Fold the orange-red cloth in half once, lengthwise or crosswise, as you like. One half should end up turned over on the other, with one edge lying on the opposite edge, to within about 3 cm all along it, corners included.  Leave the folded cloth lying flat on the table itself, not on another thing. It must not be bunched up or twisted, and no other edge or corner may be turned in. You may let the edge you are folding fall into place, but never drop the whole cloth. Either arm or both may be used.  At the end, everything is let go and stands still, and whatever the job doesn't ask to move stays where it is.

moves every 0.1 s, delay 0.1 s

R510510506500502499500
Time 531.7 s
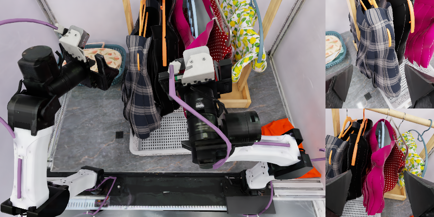C559 R516599340494493600597476504086 L454623361549525584587493452085

R520520512500503498500
R526524516500504497500
R536521518500504501500
R537520517501503503500
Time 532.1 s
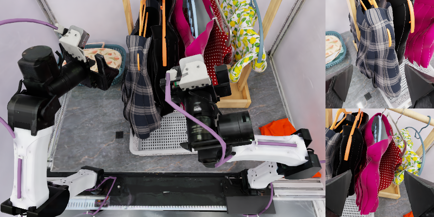C559 R522606344499494600595470499086 L454623361549525584587493452085

R530527517502502501500
R522533517
R516535518502498497500
R515535518501497497500
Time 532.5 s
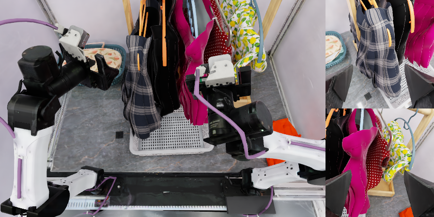C559 R534615349505493600595469493086 L454623361549525584587493452085

R510525512501496499500
R512525511499496500500
R514528511498495500500
R520534514497496499500
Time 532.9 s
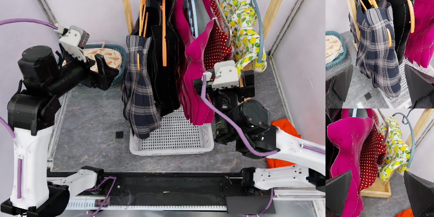C559 R540622353504493600594467494086 L454623361549525584587493452085

R525537513495497500500
R525537511494496501500
R523537510493496502500
R523541508491496501500
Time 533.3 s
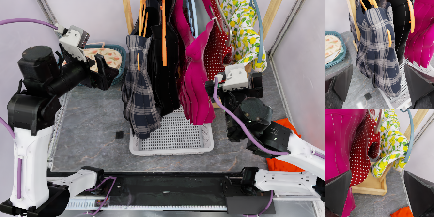C559 R549631357505497600593465494086 L454623361549525584587493452085

R522541506489496502500
R522541505488496503500
R523541503486497504491
R523543500485497504491
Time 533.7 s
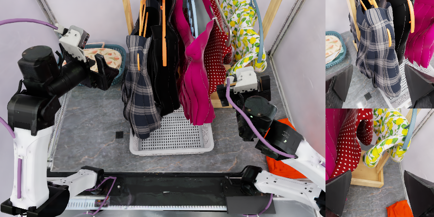C559 R561644360506508599593464497084 L454623361549525584587493452085

R521542498484497504493
R520543495484497505491
R520542493483498505492
R519543492483498505494
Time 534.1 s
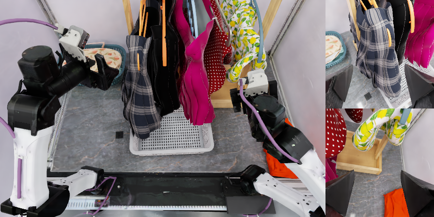C559 R569654359507521597594465500073 L454623361549525584587493452085

R519542490483499505491
R518541488483499506491
R516538487484499506493
R516537486484499506491
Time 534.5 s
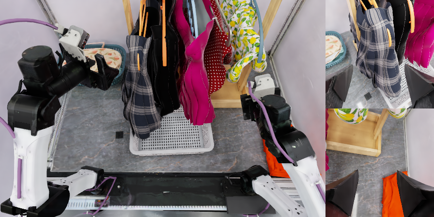C559 R579668356511539591595469502062 L454623361549525584587493452085

R516537486484499505491
R516536485485498504494
R516536485485498504491
R515535484485497504492
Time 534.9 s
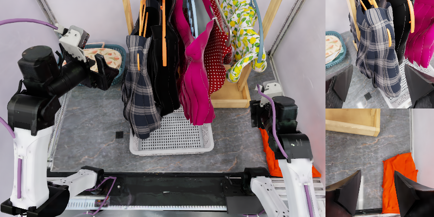C559 R588681350514558581597475502052 L454623361549525584587493452085

R515534484486497503493
R516534484486497503500
R516535484486496504500
R516533485487496504500
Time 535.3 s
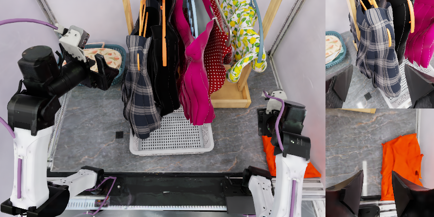C559 R594691345514569571598479501045 L454623361549525584587493452085

R510524490491495503500
R507519492493494503500
R506515494495495502500
R507514494496496502500
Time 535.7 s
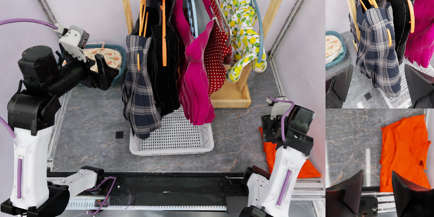C559 R598699340511577562599483503045 L454623361549525584587493452085

R508513494496497502500
R506510495497497502500
R504508497498497501500
R503507498498497501500
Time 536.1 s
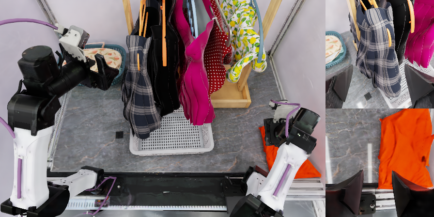C559 R601704338509581558599486504045 L454623361549525584587493452085

R503507498498497501500
R504507498
R504507497499499501500
R502505499
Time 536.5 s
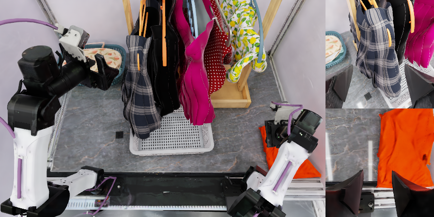C559 R602706336508582556599487505045 L454623361549525584587493452085

R501502501
R500500502
R500500502
R500500502
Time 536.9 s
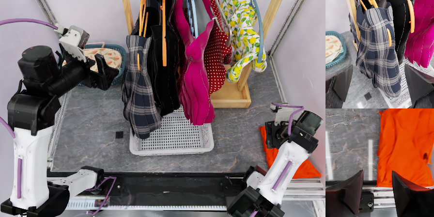C559 R603707336508583555599487505045 L454623361549525584587493452085

hold
hold
hold
hold
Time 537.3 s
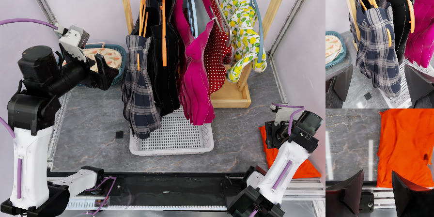C559 R602707336507583556599488506045 L454623361549525584587493452085

hold
hold
R503513502494500501500
R506527502488501503500
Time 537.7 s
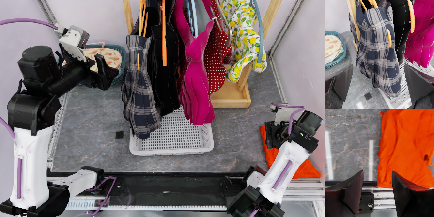C559 R602707336507583556599488506045 L454623361549525584587493452085

R508540503483502504500
R510544502480503502500
R512541503481504500500
R513536503483504498500
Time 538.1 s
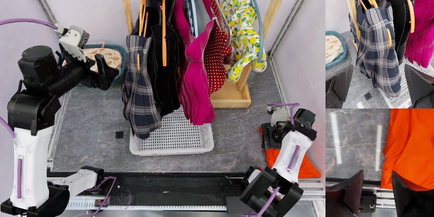C559 R602722336497593536600500509045 L454623361549525584587493452085

R513523504489505496500
R511520503490505496500
R509517502492504496500
R507518502491504497500
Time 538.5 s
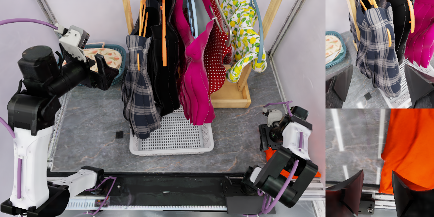C559 R604729336497597524600502508045 L454623361549525584587493452085

R505517500491503498500
R505512500493503498500
R505509500496503497500
R504508500498503497500
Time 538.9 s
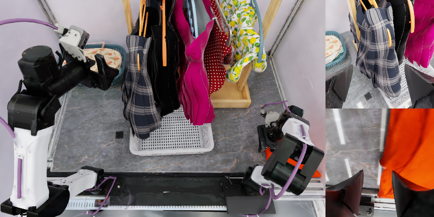C559 R605735336495598517600504507045 L454623361549525584587493452085

R504508500498502496500
R503508499498502497500
R503507499498502497500
R503506499498502497500
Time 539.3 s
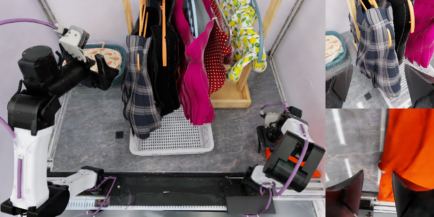C559 R605737337496598517600503506045 L454623361549525584587493452085

R503504499498502497478
R502504499498502497478
R501503499498502498484
R497503497
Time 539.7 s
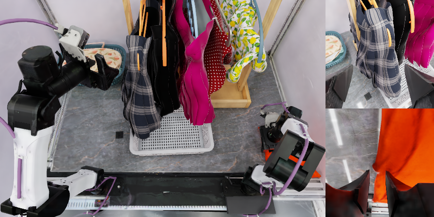C559 R606737337499598518600500506024 L454623361549525584587493452085

R497503497
R497503497
R497502496
R497502497499501501477
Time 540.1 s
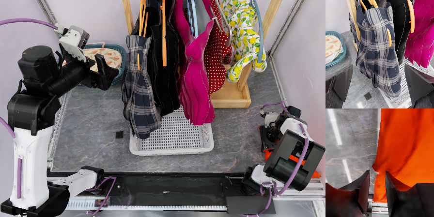C559 R606737337500599517600499505024 L454623361549525584587493452085

R497502497499500501477
R497501497499500501485
R500499498499499500492
R500498498500499500492
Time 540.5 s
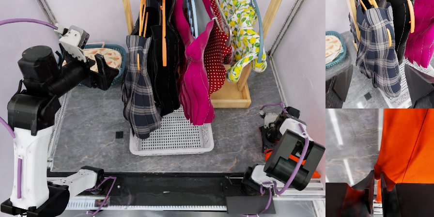C559 R606738337499599516600500504009 L454623361549525584587493452085

R500499498500499500492
hold
hold
hold
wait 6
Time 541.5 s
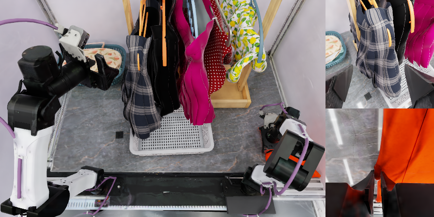C559 R606738337499599516600500505009 L454623361549525584587493452085

hold
R500499502
R500499502
R501499502
R491486506500503500492
R481474511500504500492
R471464517500506500492
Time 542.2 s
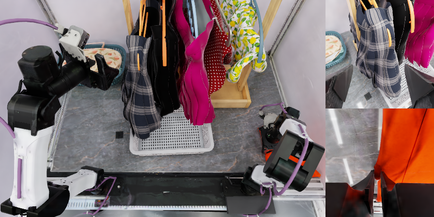C559 R604737336499599516600501506009 L454623361549525584587493452085

R468458523501508499492
R467458524501511499492
R465461522500512499492
R464462521500513499492
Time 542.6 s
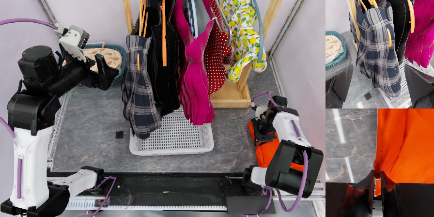C559 R592726343497599515600502506009 L454623361549525584587493452085

R464463521500513498492
R491468515500513501492
R518475509500511504492
R540486503499510509492
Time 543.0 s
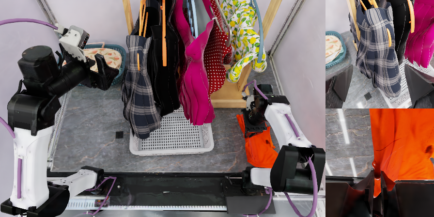C559 R584717347497599516600503502009 L454623361549525584587493452085

R547493501499505512492
R539497502500498513492
R536504503501495514492
R536509504502493515492
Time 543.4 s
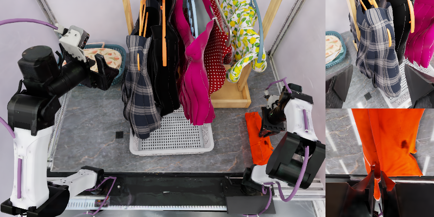C559 R598716346488598515599513489009 L454623361549525584587493452085

R528508505502494513492
R526512505502494509492
R523514505503494506493
R529516505504495500493
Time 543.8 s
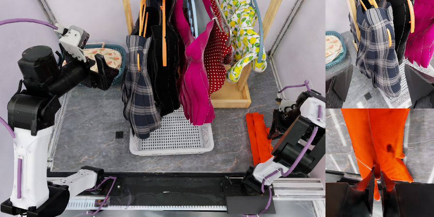C559 R607721345475596514596527492009 L454623361549525584587493452085

R535517505505498495493
R536514507506499491493
R533514508505498487493
R529515507502498486493
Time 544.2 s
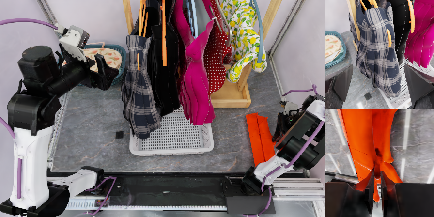C559 R614725344475596516596526493009 L454623361549525584587493452085

R526517506501499486493
R525515505500499486492
R523513505500500487493
R522510505500500487493
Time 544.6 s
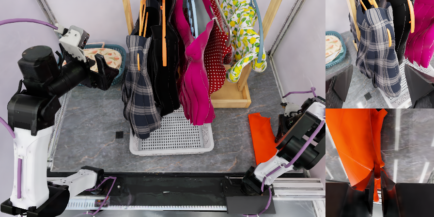C559 R618729344484597516598517494009 L454623361549525584587493452085

R522509505500500488493
R522508505500500488492
R521507505501500488493
R519506505501500489492
